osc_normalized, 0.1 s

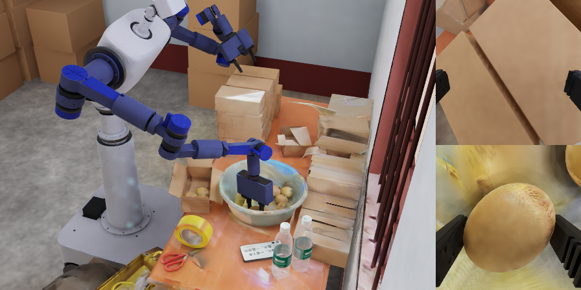R 585 -180 38, 12 -11 -99, 90 -42 15, 53. L 353 422 352, 54 1 -84, -50 -80 -33, 82. Camera 923 -1533 1293, -28 78 -56, 94 34 0

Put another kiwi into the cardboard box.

[-0.005, 0.001, 0.025, 0.000, 0.000, 0.000, -0.16, 0.000, 0.000, 0.000, 0.000, 0.000, 0.000, -0.99]
